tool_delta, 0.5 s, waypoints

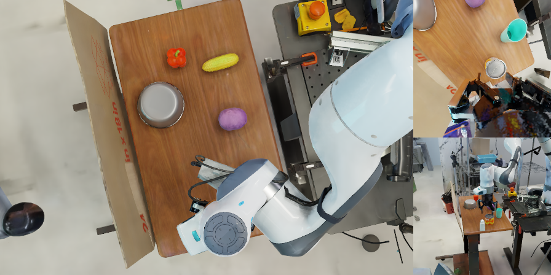R 38 1074 -93, 3 100 2, 95 -2 -32, 72. Camera 1156, 0 100 7, 100 0 0

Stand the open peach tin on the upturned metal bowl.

R510514497502497502501
